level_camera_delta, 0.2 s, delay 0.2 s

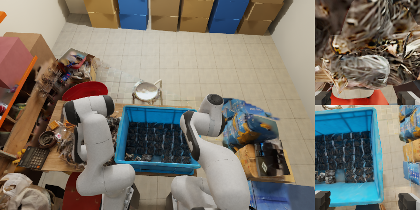R 253 903 422, -2 100 0, 99 2 -16, 78. L -404 1311 327, -2 89 -46, 100 -1 -6, 75. Camera 1382, 2 85 53, 100 -3 0

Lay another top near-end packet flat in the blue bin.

L497532499499499501501
